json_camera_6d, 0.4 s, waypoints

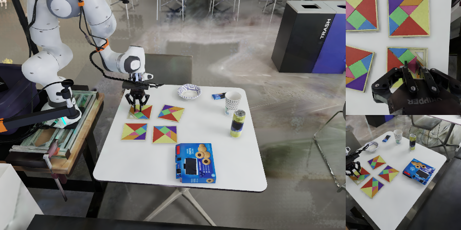R -197 -31 1405, -2 93 37, -100 -5 5, 28. Camera 920, 0 -76 -65
{"arm": {"position": [-0.197, -0.031, 1.405], "rotation": [-0.068, 0.371, -0.926, -0.997, -0.045, 0.055], "gripper": 0.028}}

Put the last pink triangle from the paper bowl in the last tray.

{"arm": {"position": [-0.200, -0.032, 1.410], "rotation": [-0.067, 0.355, -0.932, -0.997, -0.046, 0.055], "gripper": 0.026}}
